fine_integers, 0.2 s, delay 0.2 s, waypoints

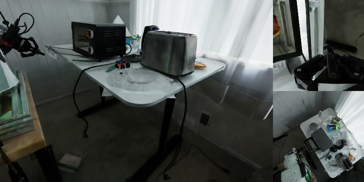R 190 329 40, 79 6 -60, -60 -5 -80, 0. Camera 114 -646 243, 57 67 -48, 77 -63 3
19032,32942,3952,-17231,15964,-7985,0

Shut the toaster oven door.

21373,33434,665,-17127,16309,-8036,19
